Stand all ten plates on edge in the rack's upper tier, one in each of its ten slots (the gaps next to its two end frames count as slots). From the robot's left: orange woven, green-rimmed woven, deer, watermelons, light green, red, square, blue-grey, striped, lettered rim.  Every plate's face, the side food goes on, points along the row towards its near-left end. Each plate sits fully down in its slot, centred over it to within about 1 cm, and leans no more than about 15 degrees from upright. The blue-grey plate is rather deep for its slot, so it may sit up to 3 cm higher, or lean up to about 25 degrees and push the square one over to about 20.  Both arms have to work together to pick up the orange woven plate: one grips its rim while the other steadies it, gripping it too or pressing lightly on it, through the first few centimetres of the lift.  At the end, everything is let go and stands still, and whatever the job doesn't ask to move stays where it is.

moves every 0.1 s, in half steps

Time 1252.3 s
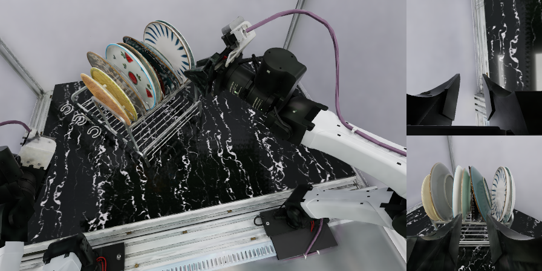C555 R492583358421487560561500579036 L381630307444554562574567508036

R498506502
R498506502
R498506502
R498506502
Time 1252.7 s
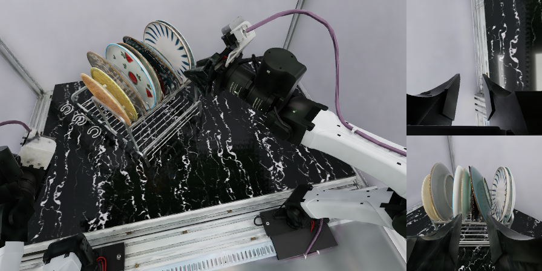C555 R492583358421488560561500579036 L381630307444554562574567508036

R498506502
R500506502
done
